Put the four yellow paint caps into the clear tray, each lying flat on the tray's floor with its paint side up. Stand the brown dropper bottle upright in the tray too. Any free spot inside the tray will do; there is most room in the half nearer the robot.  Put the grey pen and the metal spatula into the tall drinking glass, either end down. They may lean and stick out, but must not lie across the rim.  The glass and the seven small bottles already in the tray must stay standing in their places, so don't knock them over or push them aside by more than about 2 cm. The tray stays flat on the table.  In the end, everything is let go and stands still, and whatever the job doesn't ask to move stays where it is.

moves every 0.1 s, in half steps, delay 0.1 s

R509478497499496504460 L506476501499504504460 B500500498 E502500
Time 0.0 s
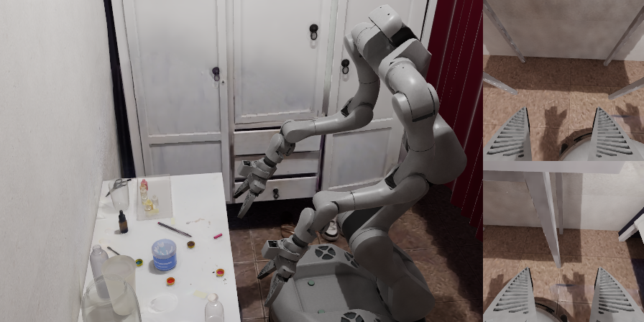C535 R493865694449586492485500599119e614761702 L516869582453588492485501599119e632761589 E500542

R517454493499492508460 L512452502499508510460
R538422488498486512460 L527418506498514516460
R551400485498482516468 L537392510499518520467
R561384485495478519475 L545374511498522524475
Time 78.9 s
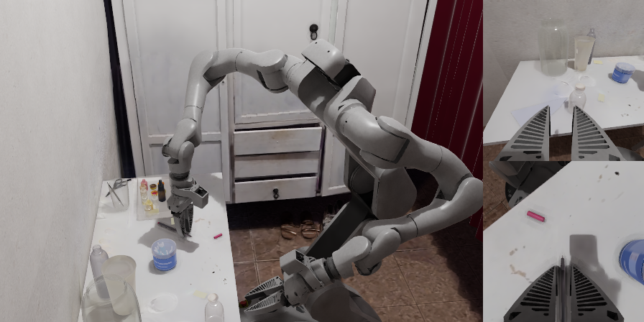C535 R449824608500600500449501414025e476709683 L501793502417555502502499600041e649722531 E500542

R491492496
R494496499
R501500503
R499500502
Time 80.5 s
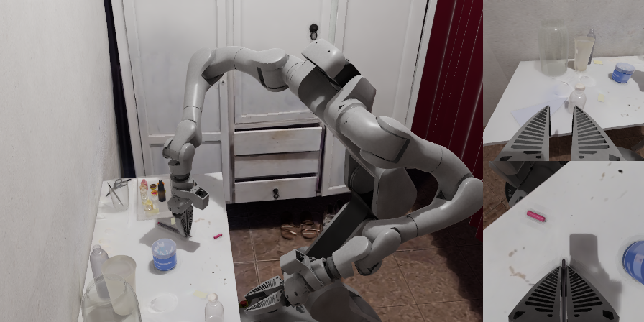C535 R449825608500600500449500414007e475706683 L501793502417555502502499600041e649722531 E500542

R500500500500500500494
R500500500500500500494
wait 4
R502478496
R502454495
R519438462500516500494
R532434431500530500494
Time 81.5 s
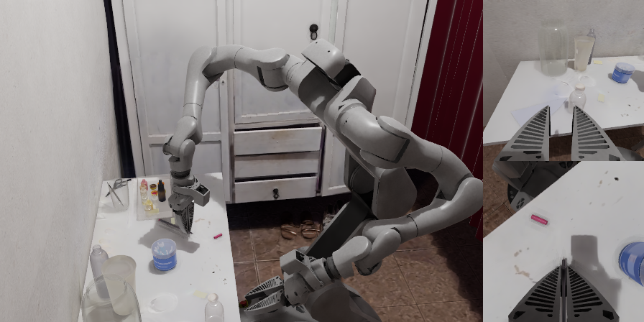C535 R451820607501600501447501415007e474706682 L501793502417555502502499600041e649722531 E500542

R551450402498540499494
R560466389496548498494
R542468409489560491494e470532434
R520462435482566486494e500536476
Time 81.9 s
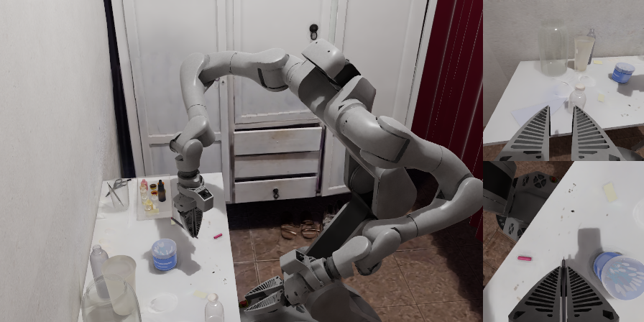C535 R459810588502600497423500437007e467709671 L501793502417555502502499600041e649722531 E500542

R481456474475570487494
R472462505472570485494
R459468532470570489494
R456470544469568491494
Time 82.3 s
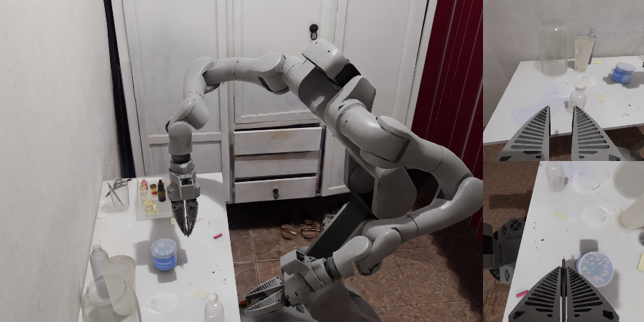C535 R452797579503596474402497480007e472714675 L502793502417555502502499600041e649722531 E500542

R452470555466566494494e593454617
R440468557464568497494e607414624
R420460563463572505494e634460603
R419460569463574510494e657570560
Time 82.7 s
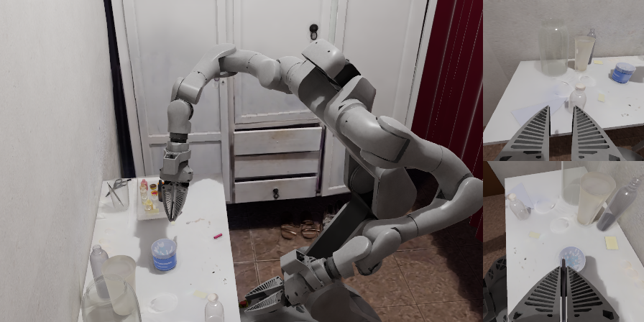C535 R441786584489588453402498519007e487711692 L502793502417555502502499600041e649722531 E500542

R413452579455580513494e685624542
R391442607449592517494e712644530
R370444650450596519494e722632521
R364454678456592520494e711608508
